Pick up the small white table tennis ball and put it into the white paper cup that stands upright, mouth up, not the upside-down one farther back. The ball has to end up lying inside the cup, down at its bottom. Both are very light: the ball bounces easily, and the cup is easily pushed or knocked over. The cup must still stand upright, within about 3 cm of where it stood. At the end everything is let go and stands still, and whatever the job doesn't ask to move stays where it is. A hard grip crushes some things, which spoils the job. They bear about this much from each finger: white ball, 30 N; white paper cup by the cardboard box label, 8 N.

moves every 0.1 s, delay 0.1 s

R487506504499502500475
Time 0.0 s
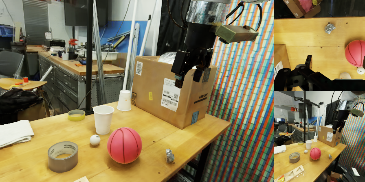C518 R541533368499599515425509435084e614466261

R473511507498503500475
R460515511498505500477
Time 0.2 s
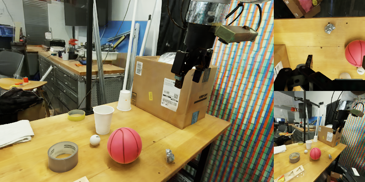C518 R541533368499599515425509435077e613466262

R452517513497506500487
R448515516497507500500
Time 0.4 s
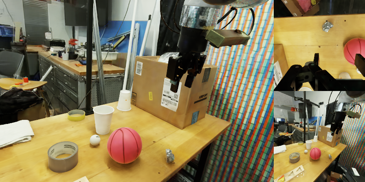C518 R536536369499599515424509436061e611464265

R460509514497505501500
R459508514497506501500
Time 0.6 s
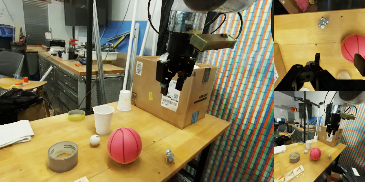C518 R530539370500599514422509438059e607462269

R458508515497506501500
R452509515497507501500
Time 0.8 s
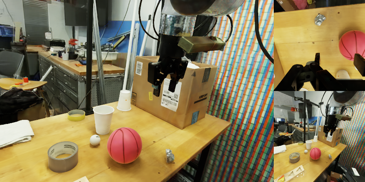C518 R525541372500599513421508439059e603460273

R461506512497505501500
R459508513497505501500
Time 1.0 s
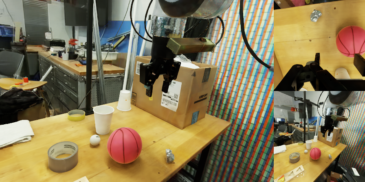C518 R519543373501599512419507441059e599459277

R457509514497506501500
R451510515497507501500
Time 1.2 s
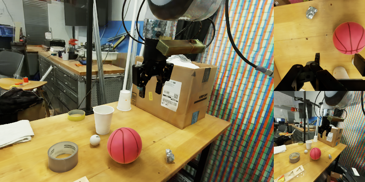C518 R515545375501599511418507443059e595458281

R460508512497506501500
R458510513497506501500
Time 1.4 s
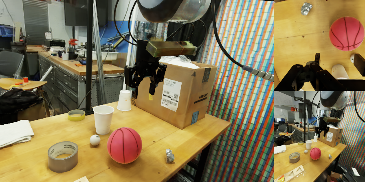C518 R509546376501600510417506445059e592458285

R457512514497506502500
R452513515497506502500
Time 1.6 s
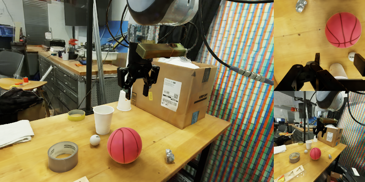C518 R504548377501600509416506446059e588458289

R461510512497505501500
R459513513497506501500
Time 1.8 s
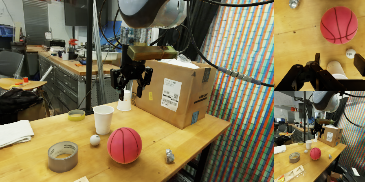C518 R499551379501600508415505448059e584458293

R458515513497506501500
R453518514496507502500
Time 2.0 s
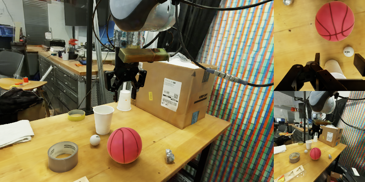C518 R494553380501600506414504450059e580459297

R462514512497505501500
R462518512497506501500
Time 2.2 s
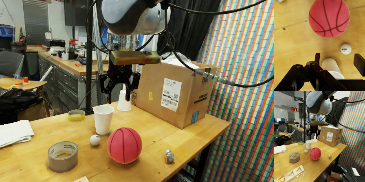C518 R489556381501600505412504452059e576460301

R462521512497506501500
R459525513497507502500
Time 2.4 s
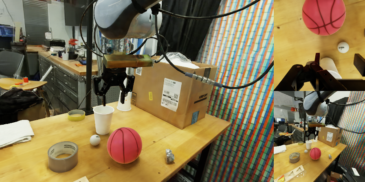C518 R485559383502600504411503454059e573461305

R466519511498505501500
R468525510498505501500
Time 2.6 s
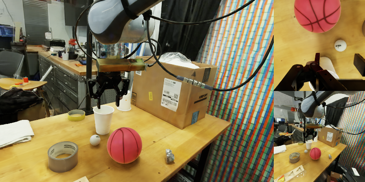C518 R480563384501600503410502456059e569463309

R470529510498505501500
R471532510498505501500
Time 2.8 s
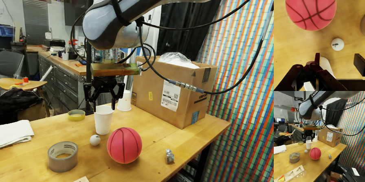C518 R477567385501600502409502458059e566465312

R475526509498504501500
R480524508499503501500
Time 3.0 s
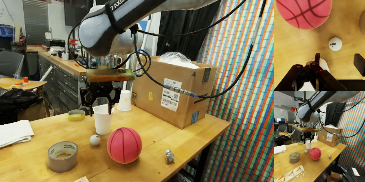C518 R474572385501600501409501459059e563467315

R484521507
R488518505
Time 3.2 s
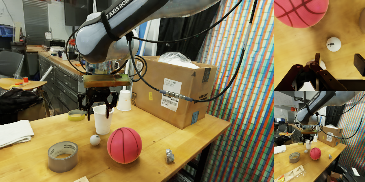C518 R472576386501600500408501460059e560468317

R490516504
R491513504
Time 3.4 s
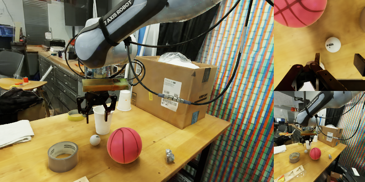C518 R471580386501600499408500460059e559469318

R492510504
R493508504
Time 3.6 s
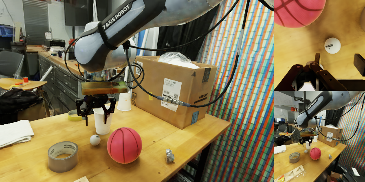C518 R470582386501600499408500460059e558470319

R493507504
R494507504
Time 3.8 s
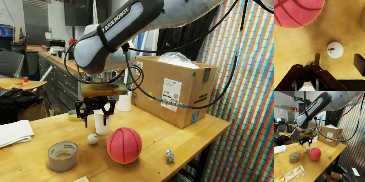C518 R470584386500600499408500460059e557471320

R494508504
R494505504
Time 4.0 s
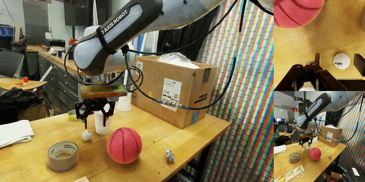C518 R469585386500600499408500460059e557471320

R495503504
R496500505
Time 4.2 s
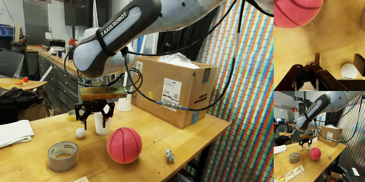C518 R469586386500600499408500460059e556472321

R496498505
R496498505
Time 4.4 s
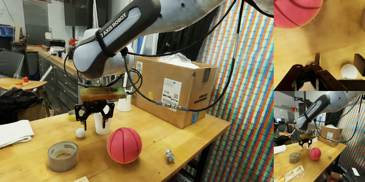C518 R469586386500600499408500460059e556472321

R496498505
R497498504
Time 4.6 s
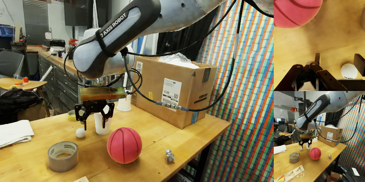C518 R469586387500600499408500461059e556472321

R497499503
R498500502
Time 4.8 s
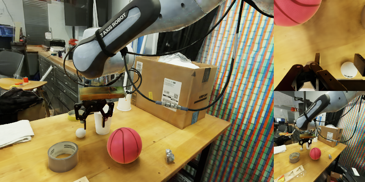C518 R468586387500600500408500461059e556472321

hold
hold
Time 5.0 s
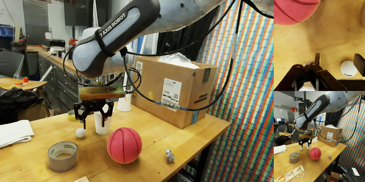C518 R468586388500600500408500461059e556472321

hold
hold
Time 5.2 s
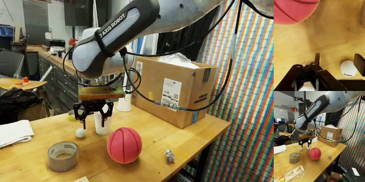C518 R468586388500600500408500461059e556472321

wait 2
R495499502500509500500
R490499506500517500500
R485500509500523500500
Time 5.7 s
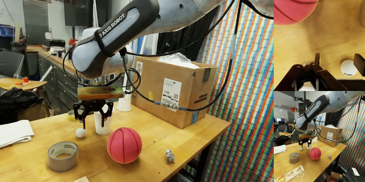C518 R467586388500600500406500465059e555473321

R483501510499526499500
R483502511498527499500
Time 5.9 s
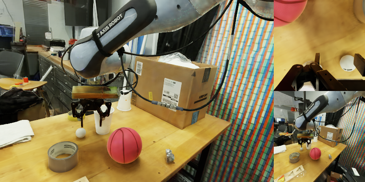C518 R465585389499600501403499477059e554473322

R483502510498528499500
R483502510498529499500
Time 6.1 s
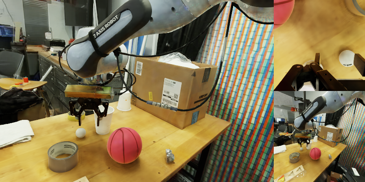C518 R462586391499600502401499490059e552475323

R483502508497529499500
R484502507497529500500
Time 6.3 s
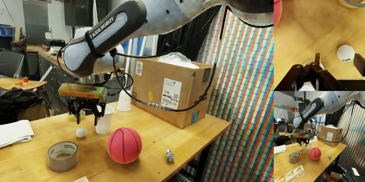C518 R460586393500600502400500505059e550477324

R484503506497529500500
R486504506497529500500
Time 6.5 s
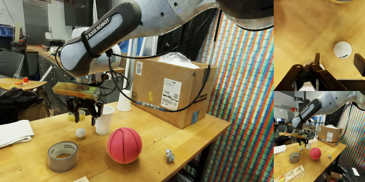C518 R458586395500600502402499519059e548479325

R486505505497529500500
R488507504497529500500
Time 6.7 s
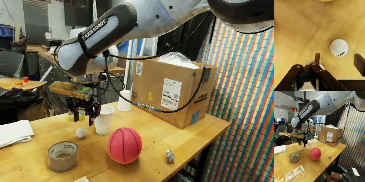C518 R456587396500600503406499533059e546480325

R490509503497529500500
R493515501497520500500
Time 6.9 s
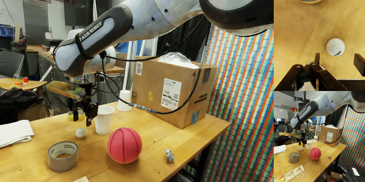C518 R454588397500600503411499546059e544482326

R496518499497512500500
R498517498497506500500
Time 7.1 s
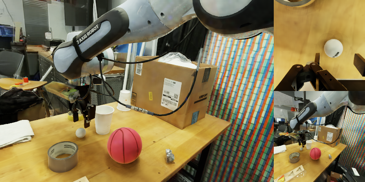C518 R453590397501600502417499555059e543483326

R498515499497503501500
R497513499498502501500
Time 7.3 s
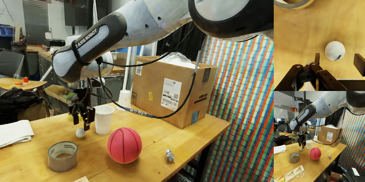C518 R454593397502600502418500557059e542485327

R497511500498502502500
R497510500498502502500
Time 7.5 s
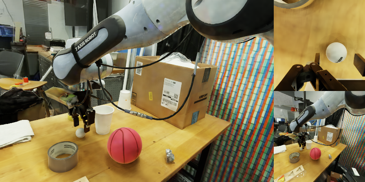C518 R454595397502600501418501557059e541486327

R497508500
R497508500
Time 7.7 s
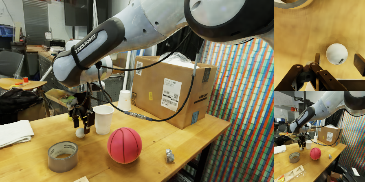C518 R454596397502600501418501558059e541486327

R496509499
R496508499
